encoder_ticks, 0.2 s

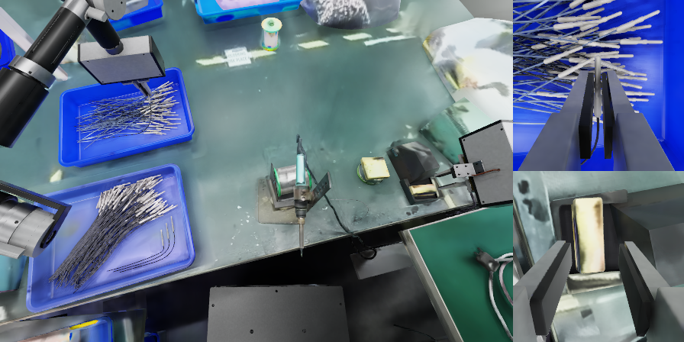R joints 127 -55 -110 -94 53 108 -69, 455 -376 92, 10 17 -98, 99 3 10, 25. L joints -138 -85 121 -56 -22 91 -32, 717 374 110, 14 2 -99, 16 -99 0, 4. Camera 257 79 638, 39 -1 -92, -1 -100 0
3495,1420,797,982,2647,3279,1267,25,476,1083,3429,1406,1793,3084,1685,4

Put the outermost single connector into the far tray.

3496,1418,794,985,2646,3280,1267,24,478,1081,3431,1423,1794,3067,1691,0
